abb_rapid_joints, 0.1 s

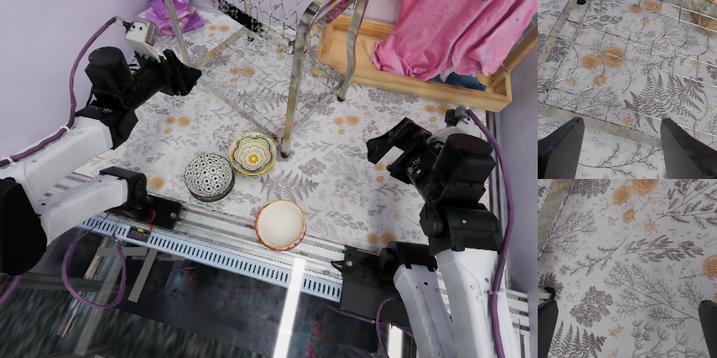R joints 9 29 27 -25 -7 26, 226 -233 172, 86 25 -45, 4 -90 -43, 92. L joints 1 49 18 21 19 -11, 314 259 189, 95 -29 -14, -26 -94 21, 50. Camera -135 -64 705, 39 11 -91, 26 -96 0
T_ROB_R: MoveAbsJ [8.8,28.9,26.5,-25.2,-6.6,26.4], vmax, fine, tool0;
T_ROB_R: g_MoveTo 91.5;
T_ROB_L: MoveAbsJ [0.6,49.0,18.4,21.4,18.7,-10.7], vmax, fine, tool0;
T_ROB_L: g_MoveTo 49.7;

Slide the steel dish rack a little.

T_ROB_L: MoveAbsJ [12.0,62.1,19.3,38.1,35.6,-1.5], vmax, fine, tool0;
T_ROB_L: g_MoveTo 49.9;
